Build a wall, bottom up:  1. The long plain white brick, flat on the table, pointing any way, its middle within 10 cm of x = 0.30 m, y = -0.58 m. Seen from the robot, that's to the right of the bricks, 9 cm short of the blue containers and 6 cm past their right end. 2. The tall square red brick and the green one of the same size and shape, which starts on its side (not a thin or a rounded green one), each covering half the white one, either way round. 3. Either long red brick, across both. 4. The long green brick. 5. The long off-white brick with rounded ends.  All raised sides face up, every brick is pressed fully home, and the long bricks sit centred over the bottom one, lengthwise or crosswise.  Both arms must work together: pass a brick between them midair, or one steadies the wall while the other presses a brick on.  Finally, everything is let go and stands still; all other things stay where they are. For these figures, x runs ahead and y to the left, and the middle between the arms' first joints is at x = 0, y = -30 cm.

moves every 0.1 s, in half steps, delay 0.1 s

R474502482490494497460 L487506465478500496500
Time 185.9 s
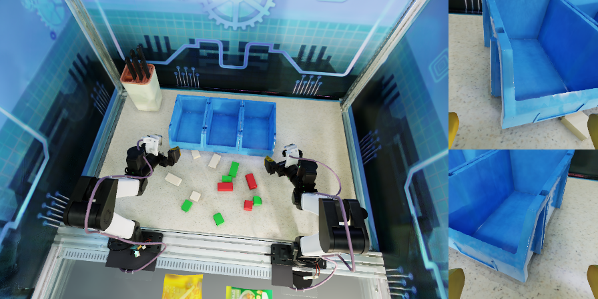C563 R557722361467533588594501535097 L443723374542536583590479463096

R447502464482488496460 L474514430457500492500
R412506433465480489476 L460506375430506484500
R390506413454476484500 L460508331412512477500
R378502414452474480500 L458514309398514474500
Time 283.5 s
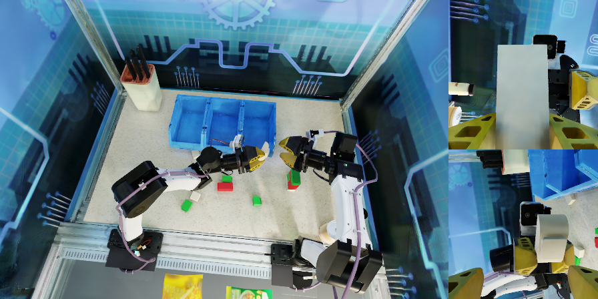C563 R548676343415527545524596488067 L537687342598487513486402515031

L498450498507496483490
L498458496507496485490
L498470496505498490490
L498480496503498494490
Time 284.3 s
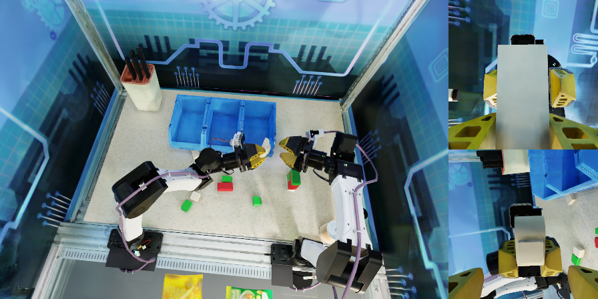C563 R548676343415527545525596488067 L537681342597480515478403511031

L500494498
L500496498
L498496498
L498496498
L498496498
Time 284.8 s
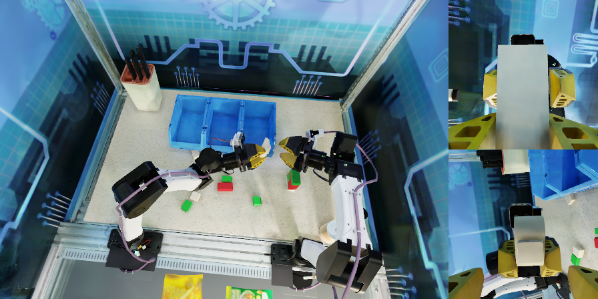C563 R548676342415527545525596488067 L537681342597480515478403511031

L498496498
hold
hold
L500504500
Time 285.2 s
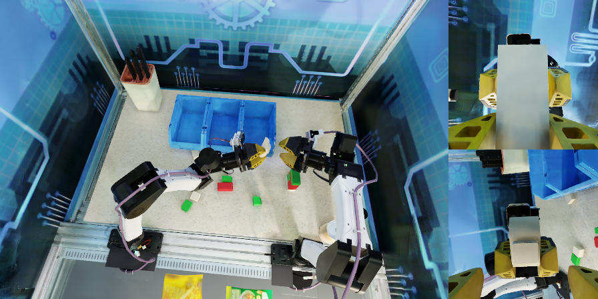C563 R548677342415527545525596488067 L537680342597479515477403511031

L502506500
L502506500
R487504513504502498500 L502506500
R476508524504502496500 L500506500
R470512527504504496500 L502506500
R470514529 L502506500
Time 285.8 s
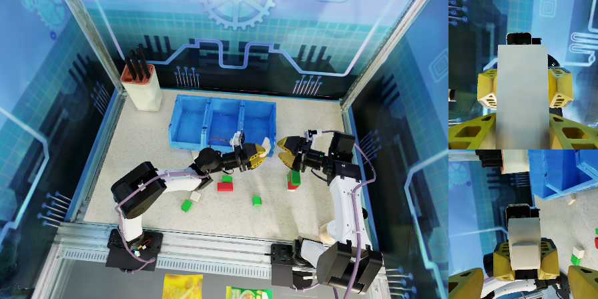C563 R545677343415528544526596489067 L537680342597479515477403511031

R476514528502506498500 L500506500
R476508528504506498500 L500504500
R476508524504504498500 L500504500
R474512522502502500500
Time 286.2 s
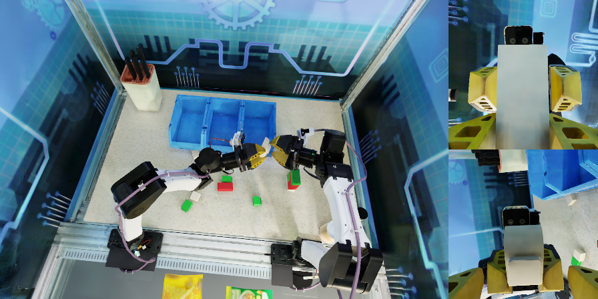C563 R540679345415529544527596489067 L537680342597479515478403511031

R484512519
R491510517
R499508518
R499510516
